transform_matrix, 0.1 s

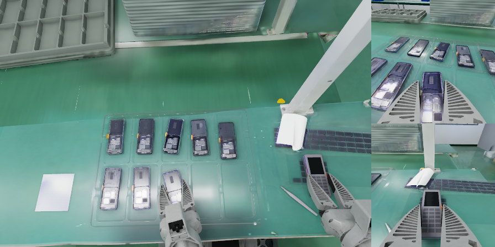R 515 -266 31, 82 4 -57, 5 -100 0, 50. L 476 166 22, 76 23 -61, 30 -95 1, 56. Camera 383 89 732, 39 7 -92, 5 -100 -5
right matrix: 0.571 0.053 0.819 0.515 0.029 -0.999 0.044 -0.266 0.820 -0.002 -0.572 0.031; gripper: 0.050
left matrix: 0.579 0.302 0.757 0.476 0.191 -0.953 0.235 0.166 0.793 0.008 -0.609 0.022; gripper: 0.056

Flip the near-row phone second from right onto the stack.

right matrix: 0.571 0.054 0.819 0.515 0.028 -0.999 0.046 -0.265 0.820 -0.003 -0.572 0.031; gripper: 0.040
left matrix: 0.585 0.302 0.753 0.474 0.192 -0.953 0.233 0.166 0.788 0.008 -0.615 0.019; gripper: 0.055
